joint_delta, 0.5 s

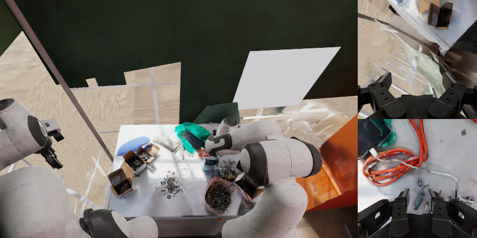R joints -6 14 7 -140 -2 154 -43, 485 -223 60, -1 2 -100, 2 -100 -2, 31. L joints 21 -25 21 -128 9 104 43, 300 549 388, 0 0 -100, -77 -64 0, 85. Camera -90 60 1120, 63 -3 -77, -3 -100 2

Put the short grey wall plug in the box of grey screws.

R511518489516478502526499
